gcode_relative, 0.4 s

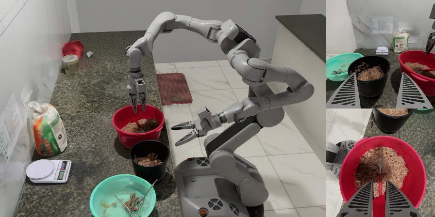R 502 -4 204, -4 14 -99, 96 27 0, 34. L 335 268 220, 93 1 -37, 0 -100 -2, 119. Camera 536 1569 1289, -9 -82 -56, -99 11 0

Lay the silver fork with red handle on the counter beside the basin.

T1 G91 G1 X-0.8 Y0.6 Z-48.4 A0.0 B0.0 C0.0 S33.5
